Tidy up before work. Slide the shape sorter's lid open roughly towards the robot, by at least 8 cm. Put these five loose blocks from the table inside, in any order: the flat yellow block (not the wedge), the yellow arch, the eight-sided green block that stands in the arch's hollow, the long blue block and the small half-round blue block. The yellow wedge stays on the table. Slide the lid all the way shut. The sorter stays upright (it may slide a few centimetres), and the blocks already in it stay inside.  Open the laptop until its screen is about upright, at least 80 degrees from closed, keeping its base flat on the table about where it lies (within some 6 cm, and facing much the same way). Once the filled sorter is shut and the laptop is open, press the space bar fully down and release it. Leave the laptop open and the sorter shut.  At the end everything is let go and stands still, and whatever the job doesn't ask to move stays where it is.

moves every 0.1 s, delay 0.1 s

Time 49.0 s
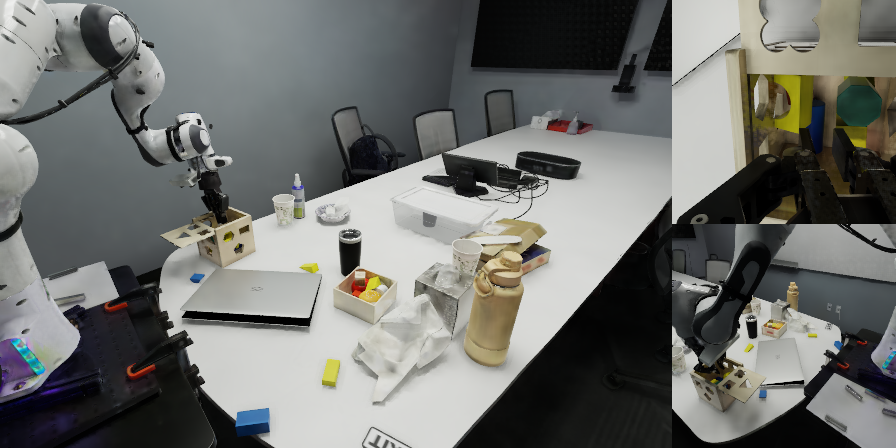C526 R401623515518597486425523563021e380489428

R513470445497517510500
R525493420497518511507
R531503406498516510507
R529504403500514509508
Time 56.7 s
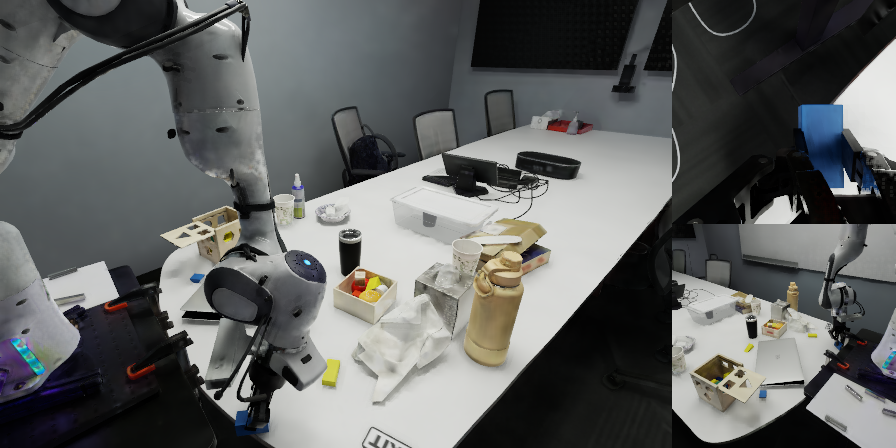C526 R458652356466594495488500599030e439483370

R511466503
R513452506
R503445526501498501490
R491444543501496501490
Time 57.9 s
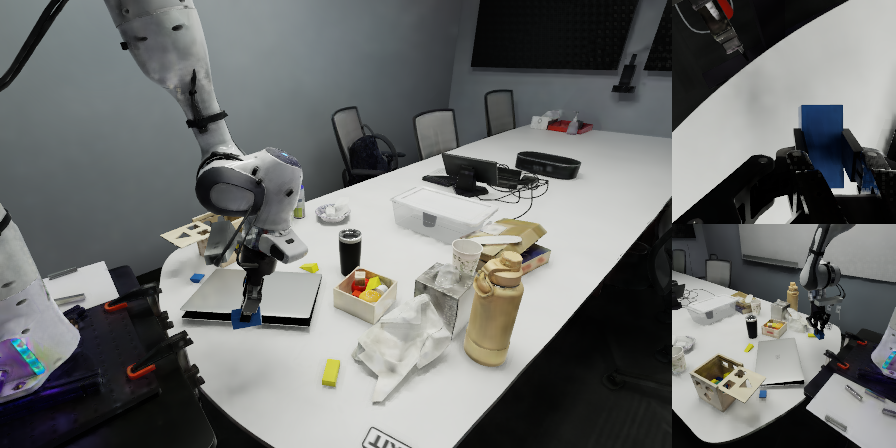C526 R448622398470595492477501597030e411460381

R469476570498487498490
R470481570498486498490
R472485572497484498490
R475488574497484498490
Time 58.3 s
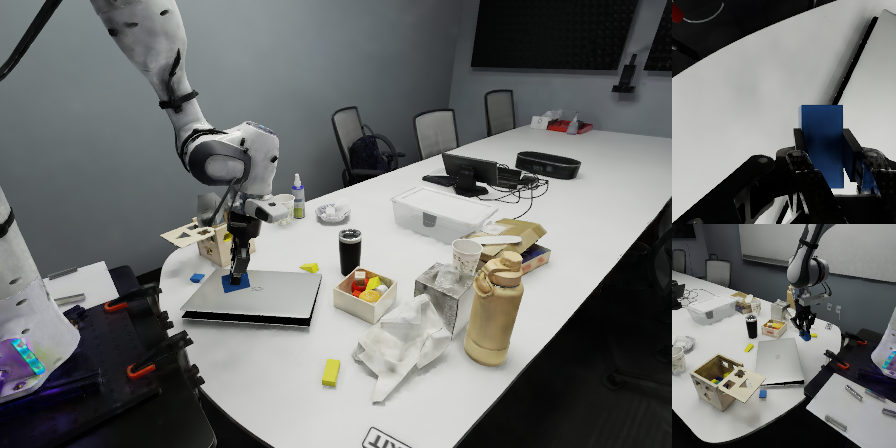C526 R437616421473596489466501594030e402457385

R477490576497484497490
R479493577497484497490
R480496578497483497490
R481498578496483497490
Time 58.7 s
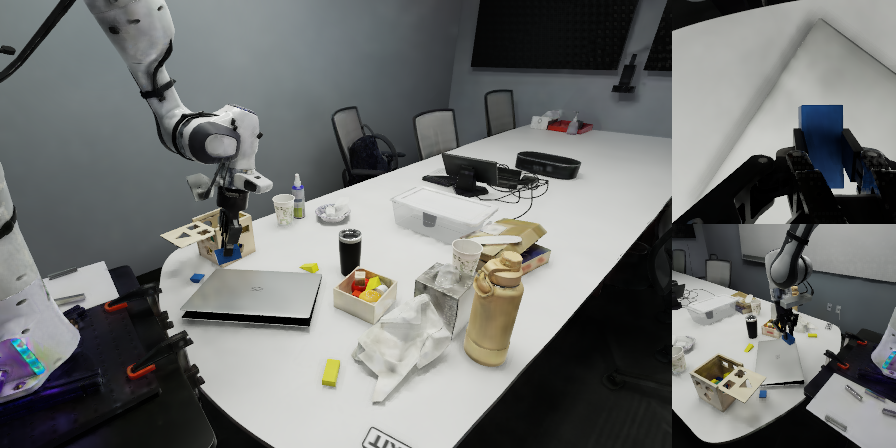C526 R426611444479597485451503587030e396457392

R481500579496483497490
R481500580496484496490
R482501582496484496490
R482501583496484496490
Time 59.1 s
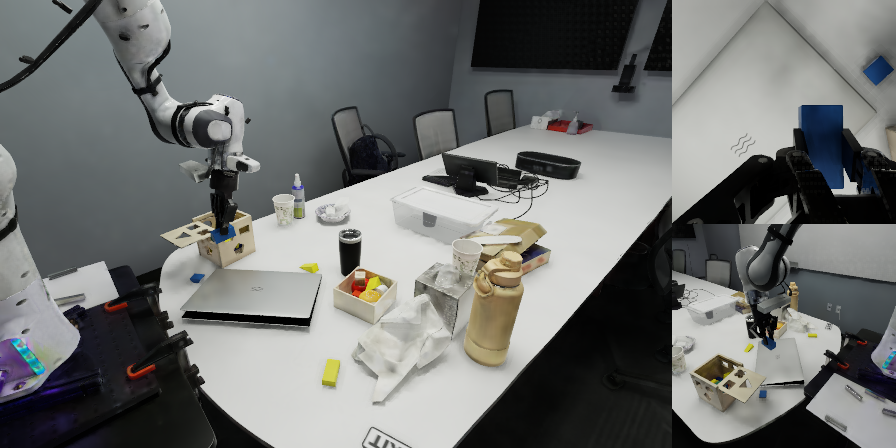C526 R417609468485597482438505578030e393462401

R482502584496485496490
R483503584496485496490
R486505579496487496490
R488507575496489496490
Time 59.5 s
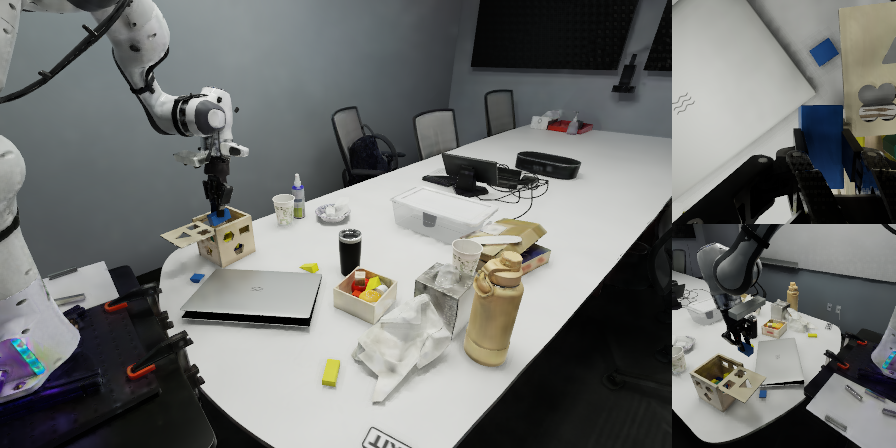C526 R407607491491598480427507568030e390470411

R494508560497492497490
R500508547497494497490
R507507529497497498490
R511505517497498498490
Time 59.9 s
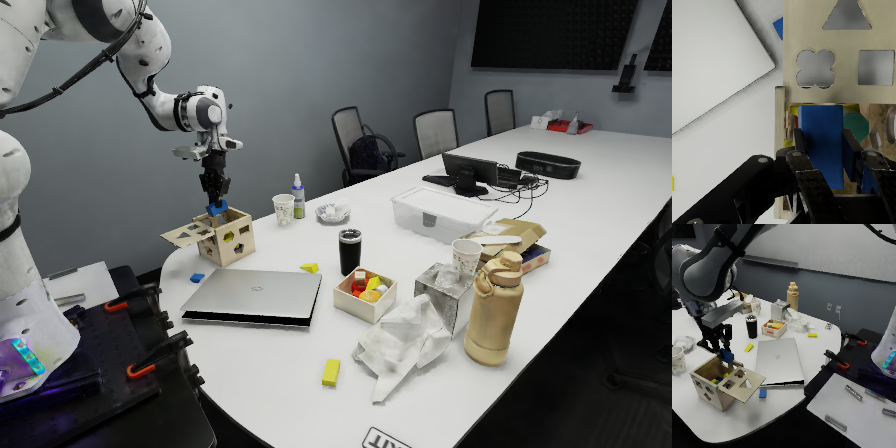C526 R401608507494598479421509561030e387479420

R512503509497499498490
R512502505498499498490
R511501504498499498490
R511501503498499498490
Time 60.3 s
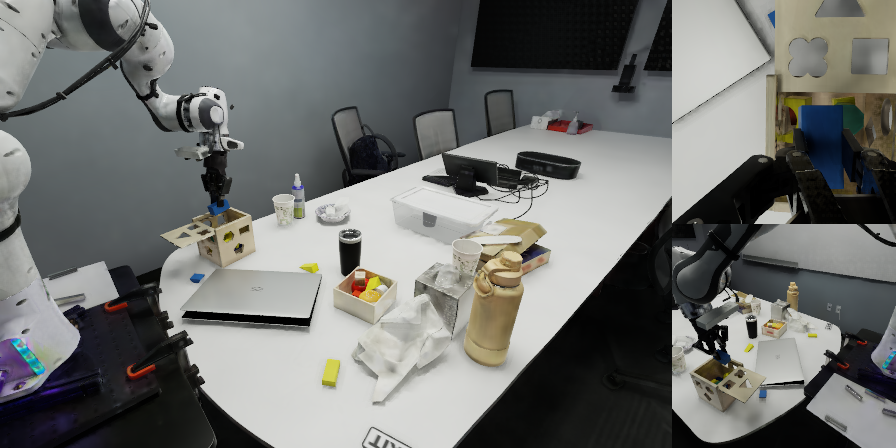C526 R401609510495597478421510561030e388482422

R509501503
R506502502
R502502502
hold
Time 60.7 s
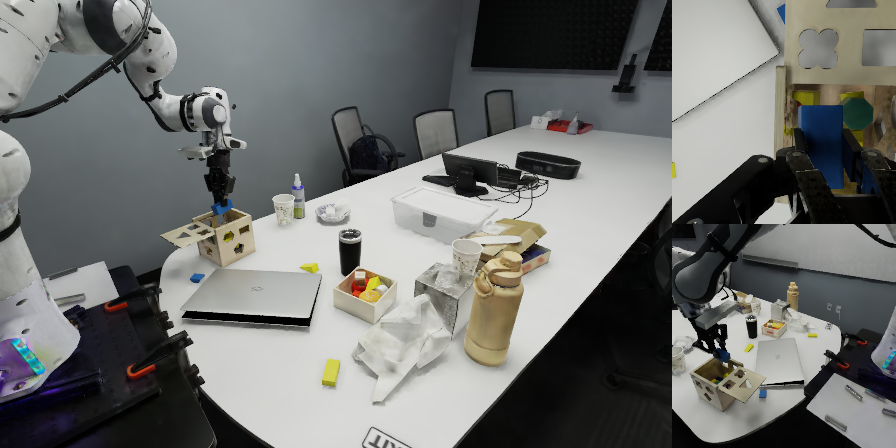C526 R404609510497597476421512560030e388484423

hold
R498499499
R499498499
R500498499
